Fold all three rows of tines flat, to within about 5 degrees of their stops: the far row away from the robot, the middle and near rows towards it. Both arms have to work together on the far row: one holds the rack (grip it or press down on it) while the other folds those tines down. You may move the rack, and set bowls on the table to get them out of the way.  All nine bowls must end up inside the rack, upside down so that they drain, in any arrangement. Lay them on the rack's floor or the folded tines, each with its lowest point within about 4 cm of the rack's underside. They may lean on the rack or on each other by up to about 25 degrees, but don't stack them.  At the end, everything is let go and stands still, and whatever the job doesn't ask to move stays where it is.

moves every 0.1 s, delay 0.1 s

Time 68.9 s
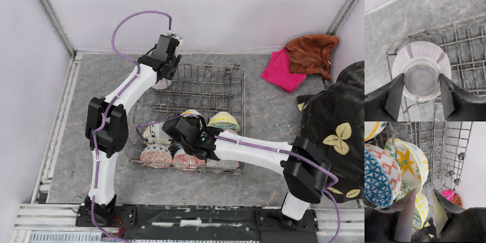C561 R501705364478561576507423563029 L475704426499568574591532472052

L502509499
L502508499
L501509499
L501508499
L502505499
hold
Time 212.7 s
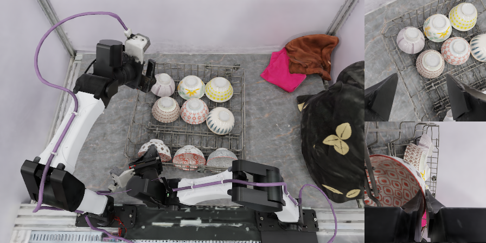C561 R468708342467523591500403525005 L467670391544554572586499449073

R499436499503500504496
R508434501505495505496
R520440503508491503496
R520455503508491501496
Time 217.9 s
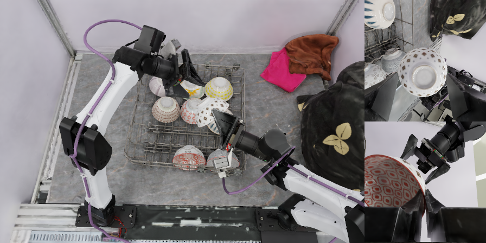C561 R517671353410488543498405469005 L506671377579559513560420498073

L499498500
L499498500
L499498500
L506501491501504501500
L512503484501507502500
L514504480501508502500
L513505481501508502500
L508507485500507502500
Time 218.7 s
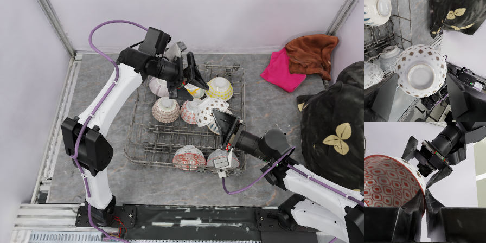C561 R517671353410488543498405469005 L510672373580560509560420495073

L505508488499505503500
L505509488499505503500
L505511488498505503500
L504512489498504503500
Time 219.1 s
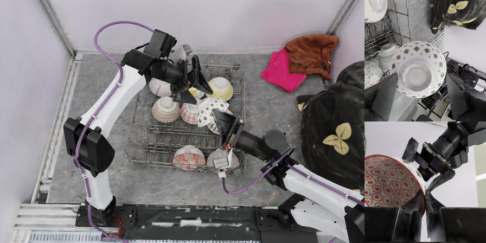C561 R517671353410489543498405469005 L513672370580560506560421492073

L503513490497504503500
L503512492497503503500
L502509494498503502500
L501508495498502502500
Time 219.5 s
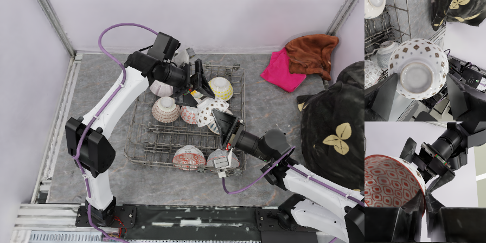C561 R517671353410489543498405469005 L514674368579561504561421492073

L500508496498502502486
L500508496498502502486
L501507496498502502489
R499501499 L502505494497502501500
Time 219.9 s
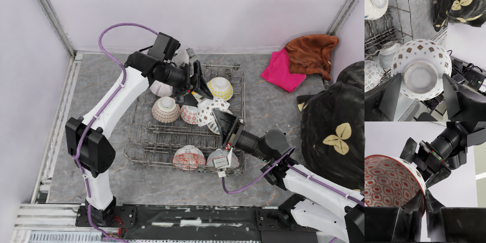C561 R517670354411488544498405469005 L514675369579562504562422491061

R499501498 L502505494497502501500
R499502498 L502505494497502501500
R499502499 L502504494497502501500
L502503494498502500488
L502501495498502500488
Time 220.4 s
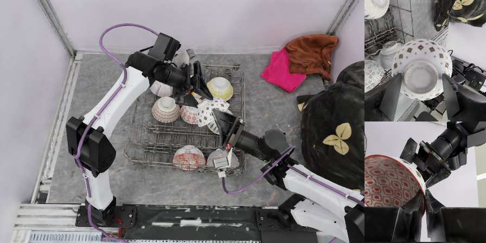C561 R517671354411489544497405470006 L514676369578562504562422492060

R500498499 L502501495499502500489
R500498499 L502501495499502500492
L501501495499502500493
L502501495499502500493
L501501495499502500460
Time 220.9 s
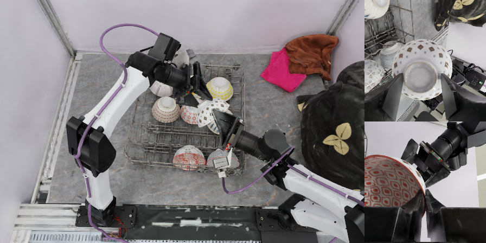C561 R517671354411489543497405470006 L514676369578562503562422492056

L501500495
L501500496
L500499497
L500499497
L499498498
R500498499 L499498498
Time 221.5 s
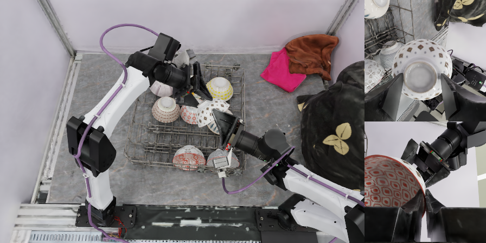C561 R517671354411489543497405470006 L514676369578562503562422492056

R501498499 L499498498
R500498499 L499498498
R500498499 L499498498
R500498499 L499497497
R500498499 L500498498
R500498499 L500498498
R500498499 L499498498
L500497497
L499497498
R500498499 L500498498
L499498498
L500498498
R500499499501500501524 L500498497
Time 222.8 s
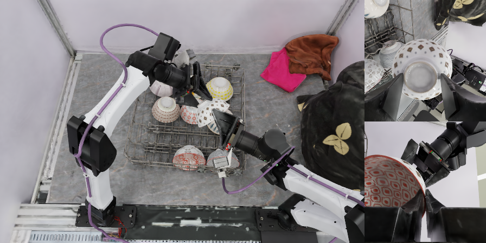C561 R517671354411489543497405470006 L514676369578562503562422492055

R500498499501500501524 L500498497
R500499500500500500521 L499498498500501500460
R501506502497501499500 L497495505502499499460
R501506502497501499500 L497495506503498499460
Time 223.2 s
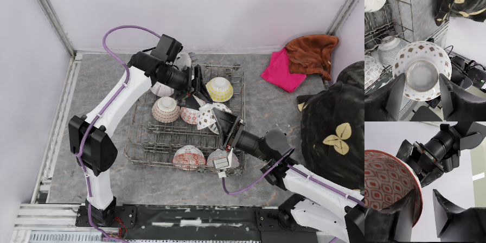C561 R517669353410486542499406467029 L515677366578563499563422493051

R501506503497501499500 L497495506503498499460
R501506503497501499500 L497495506503498499490
R502506502498501499500 L498495506503498499490
R503506501498501499500 L498495506503499499490
R514508496498501499500 L495495507503499499490
R524509491 L492494508503499499490
R526515483494504499500 L481497511505499503490
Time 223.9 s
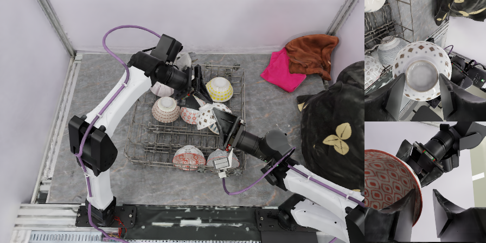C561 R518669352410486542499406467029 L515676366578562498562422492051

R522522480490506498500 L471501515507498507490
R504530480483512497500 L462510517512497514490
R491539485478518497500 L459519516516497521490
R482552490472522495500 L461521512518498524490
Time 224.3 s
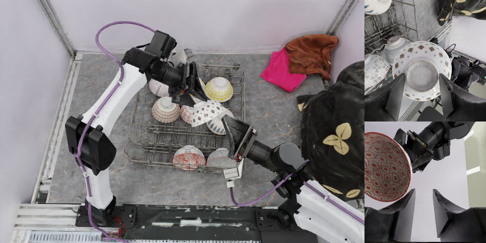C561 R523665343413481545503406466029 L509676369576565501565425487051

R483564500467527492500 L464518507520500525490
R489562504468532491500 L463513507522500525490
R492550503471534493500 L462511506523500525490
R494538500475534496500 L462510503523500525490
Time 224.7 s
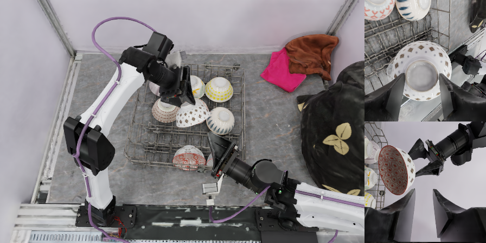C561 R513678335419498559496401491029 L499683372560579512579444476051

R495533497476534497500 L462513504523499525490
R496534494476533497500 L462514507523499526490
R495534490477531498500 L462514511525499525490
R494537488477530497500 L464511515526499525490
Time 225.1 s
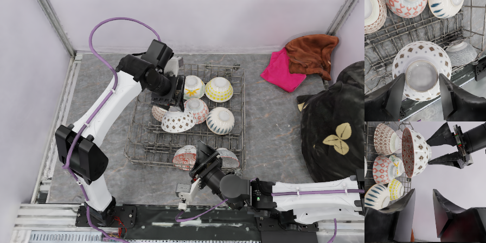C561 R505685332436515575494401515029 L490688370541588524588468465051

R495542486478529495500 L464510517527499524490
R499550494479527494500 L465507518527498523490
R505557501480526494500 L466506520527498522490
R513553505485521493500 L472501519524497518490
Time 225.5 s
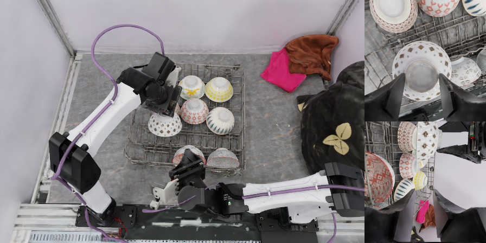C561 R497693328454531583502407536029 L481694369523590537591494458051

R516545506489516493500 L473504520523497517490
R517533508492513494500 L474506520522497515490
R514524509494510496500 L473509518521497514490
R511519508496508495500 L478503517518496511490
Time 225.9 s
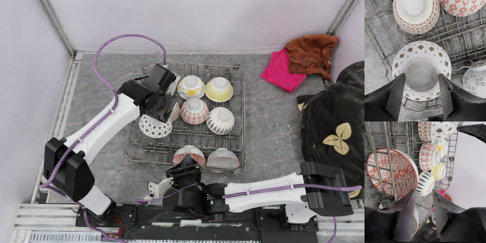C561 R497704328465542584505411546029 L474699370511587548589514456051

R510515505497505495500 L485500518517496508490
R509512503498503494500 L490498517516496505490
R509510502498503494500 L491500514514496504490
R509510502498503494500 L491501512512496503490
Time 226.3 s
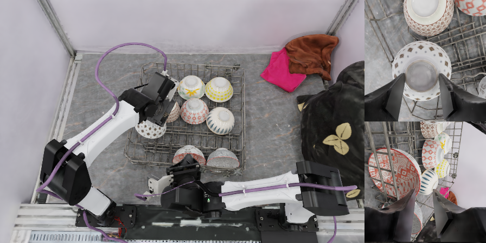C561 R498706329468543584507412547029 L471703372505584554587523456051

R509510502498502494500 L491498513512495503490
R508509502499502494500 L492497512512495502490
R507507501499501495500 L491498511511495503490
R505505500499500496500 L491498511511495503490
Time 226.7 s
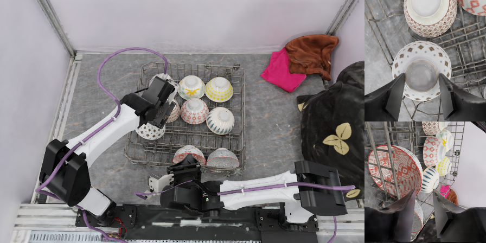C561 R499708329471545585506413548029 L470706372504583556586525456051

R502502500 L492495511510495502490
L492493510510495502490
L493491510510495502490
L493491509509495502490
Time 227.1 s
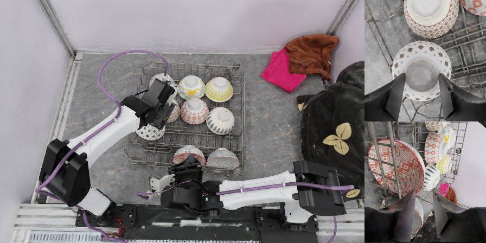C561 R501709330473546584503413549029 L470708373504582557586526456051

R498499499 L492491509509495502490
L492491508509495502490
L493491508508495502490
L494493506506496501490
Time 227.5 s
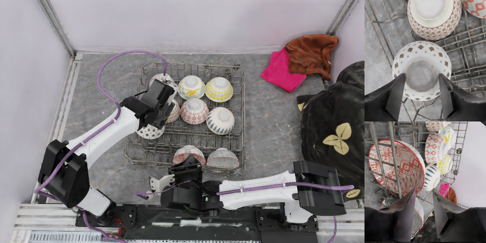C561 R500709329472546584503413549029 L469707373503580560587528458051

L497495505504497501490
L498499503
hold
hold
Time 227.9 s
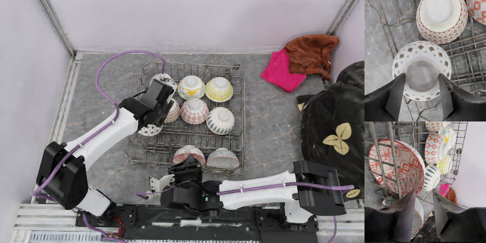C561 R500709329472546584503413549029 L468705375500577564587531462051

L500502498
L500502498
L500502498
L501502499
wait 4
R501502505496498500500 L499510496502502497490
R503505510492497499500 L498518493504504494490
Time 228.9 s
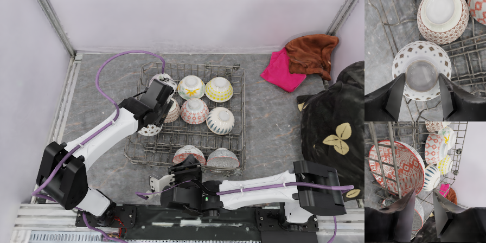C561 R500709329472546584504413549029 L468705375500577564587531463051

R503505511491496499500 L498526492505504494490
R504503510492497499500 L501523497506503493490
R502501505495497499500 L503523502504503495490
R501501503497498499500 L501530502501503498490
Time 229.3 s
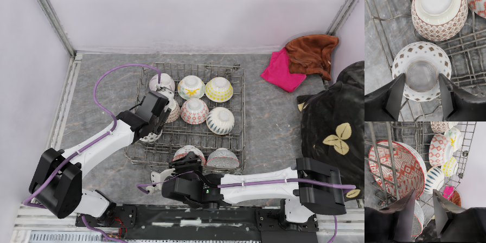C561 R501711333471553580502417555029 L467713371504574567588529463051

R500505508498500498500 L503522505501502498490
R499509515498503497500 L503517508502502498490
R497513521498505495500 L502513507
R496518523498506494500 L502508507
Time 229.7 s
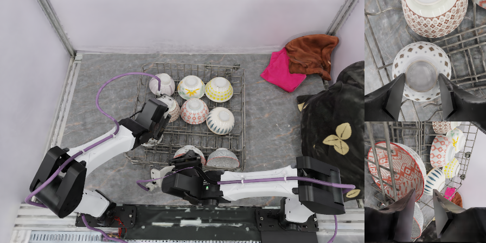C561 R500711335473554579502418557029 L467719371506574567588528462051

R497517518499504494500 L501507505500501500524
R500513513499503495500 L500508504499501500524
R501507506500501497472 L500503504499501500523
R500502503501500498472 L499499501
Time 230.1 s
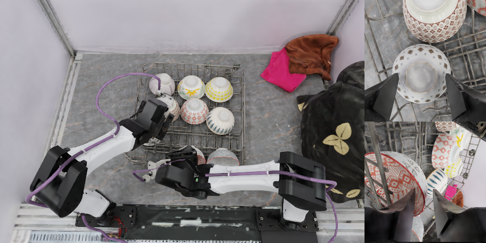C561 R499716340479557580502419558024 L468719372507572569589527462072

R501501502502500499482 L498483499497501500500
R501502501503500499494 L500467499497502499500
R501502501503500499494 L500462500497502499500
R501501500506500499494 L506455501494502493500
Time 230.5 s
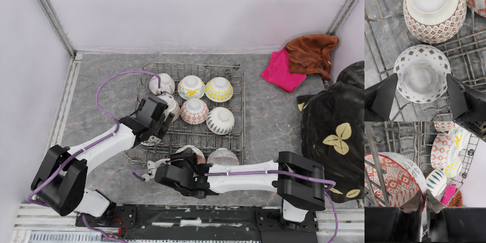C561 R499716341480556580501418557007 L468716373508573568589526462073

R502501500508501499494 L509457499490503488500
R502497497513501499494 L513459499485504483500
R502493494518501499494 L517461498482505479500
R503485491520501499495 L521468494479506478500
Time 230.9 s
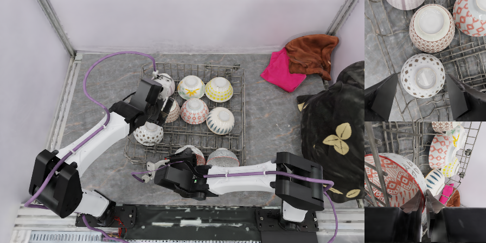C561 R499716341480552583501416554006 L470701377518573566590515460073

R505478490522501498495 L523472491476507477500
R506469494520502498495 L525473489476507476500
R507462498518503499495 L526469489476507474500
R509451503514503499495 L528468488476507473500
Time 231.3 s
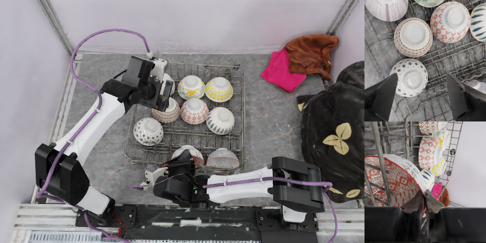C561 R497712338478540589499409541006 L476691381536576554589489456073

R511440506511504499495 L530467487476508473500
R512430507511502501495 L534472483476508473500
R513424507512500501495 L537475480477507474500
R515439506511501500495 L530482478480506479500
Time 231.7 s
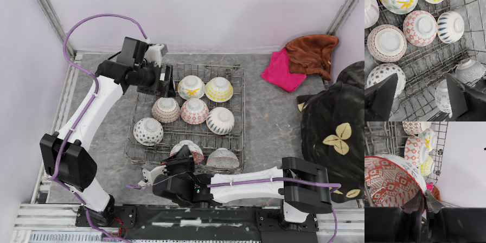C561 R496701339476535591498407536006 L484682383556572540581462455073

R519450508514496499495 L532480479481506479500
R521458511518491499495 L536476481481506477500
R524461513521486499495 L541472483480506474500
R524459515522482501495 L545470484479506472500
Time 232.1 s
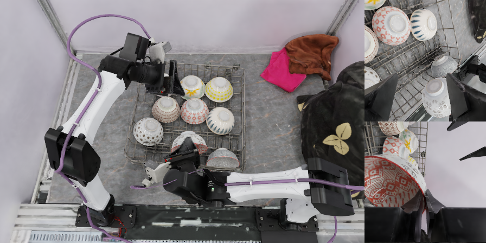C561 R500689340469526591495403526006 L492679380570566528571442460073

R516454515523479503495 L545469485481506472500
R512453513523476505495 L545467486483507472500
R512457511524475505495 L535471487488506478500
R513461510524474505495 L524479489490506484500
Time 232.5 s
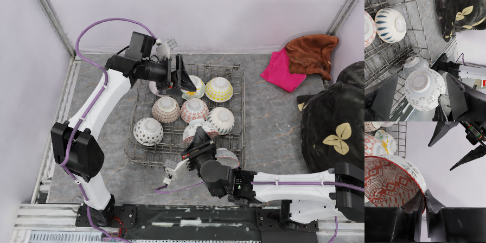C561 R508682346454511588490401508006 L502673378584552518555422469073

R506469504519479504495 L513489490492505491500
R505473501518479504495 L508496490493504495500
R503476498517480505495 L506499490494504497500
R506481498516480505495 L505499491495504497500
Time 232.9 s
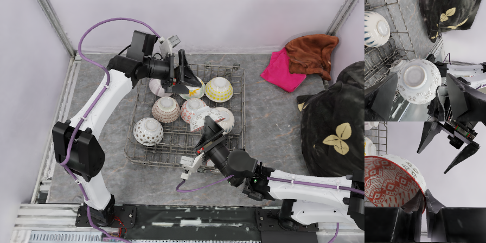C561 R513676351441500580490401493006 L506669378588545515547417471073

R507482498514484505495 L505500490495504498500
R504479496514485506495 L504500491495504498500
R502477493513485506495 L503501493496503499500
R504478493513486506495 L501501496497501500500
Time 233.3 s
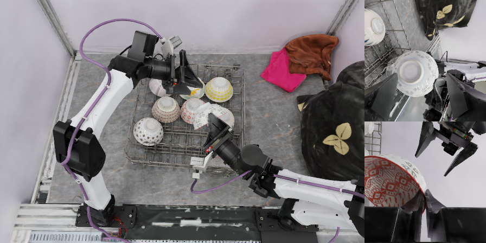C561 R515677354432495573491402485006 L507669377589543512545415472073

R506478494513488506495 L499501498
R506478493513488506495
R505480492512490506495
R504480490511491506495
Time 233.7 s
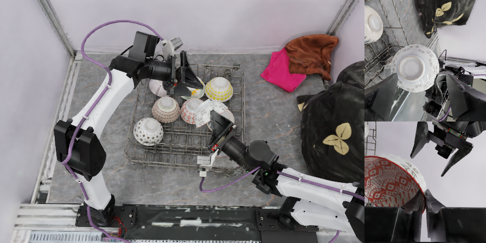C561 R517676356426492567493402480006 L507670376590543510544414474073

R503481489510493506496
R503481489510494506495
R504482491509496506495
R504483492508497505496 L500498501
